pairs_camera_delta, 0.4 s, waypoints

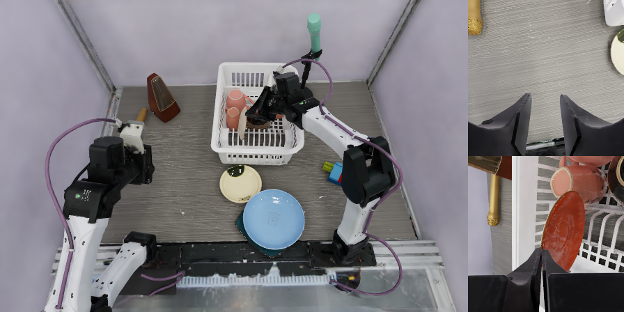R 53 -147 967, -59 -20 78, 72 30 63, 3. L -245 28 789, 13 -34 93, 99 12 -9, 33. Camera 958, -2 -50 -87

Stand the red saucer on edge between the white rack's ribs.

R: position x=-1 y=+20 z=+29 rotation rx=-1.6 ry=+7.6 rz=-3.2 grip=-3 | L: position x=+0 y=+0 z=+0 rotation rx=+0.0 ry=+0.0 rz=-0.1 grip=-1
